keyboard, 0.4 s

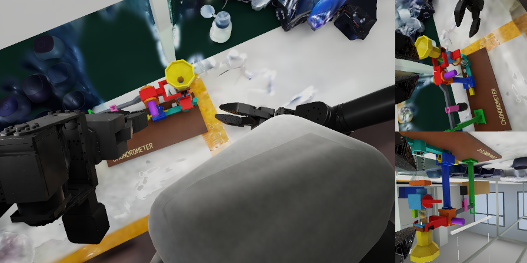R 55 732 210, -98 -8 18, 8 -100 2, 84. L -123 480 130, 16 88 46, -99 16 3, 21. Camera 873, 0 98 20, 100 0 0

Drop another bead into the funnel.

R> x1 L> a115 f139 w2 k14 q9 j6
